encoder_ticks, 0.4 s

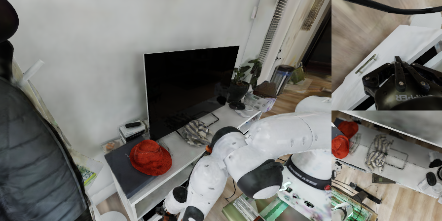R joints 71 92 -4 -85 39 191 67, 283 456 268, 22 13 -97, 52 82 23, 0. Camera -28 632 1222, 75 -41 -52, -47 -88 2
2861,3097,1998,1080,2486,4219,2809,0

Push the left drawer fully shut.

2870,3118,1972,1116,2497,4214,2826,0
